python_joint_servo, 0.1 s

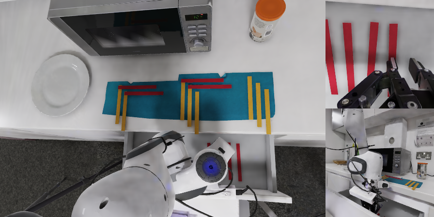R joints -2 11 -24 -163 41 169 -70, 270 -190 -166, -1 3 -100, -7 100 3, 26. Camera 293 -198 714, 20 21 -96, 5 -98 -20
arm.servo_j([-0.037, 0.192, -0.415, -2.846, 0.715, 2.958, -1.229])
arm.gripper.move(0.026)

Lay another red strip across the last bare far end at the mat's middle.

arm.servo_j([-0.045, 0.222, -0.406, -2.826, 0.723, 2.986, -1.252])
